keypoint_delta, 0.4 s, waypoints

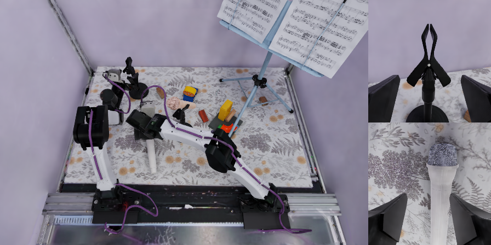R -186 906 464, -28 80 54, 96 20 20, 59. L -277 792 733, 23 -26 94, 97 -3 -25, 84. Camera 989, -1 87 50, 100 1 0

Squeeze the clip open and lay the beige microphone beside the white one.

R503484497483489495488493512 L492499460506513501507512504
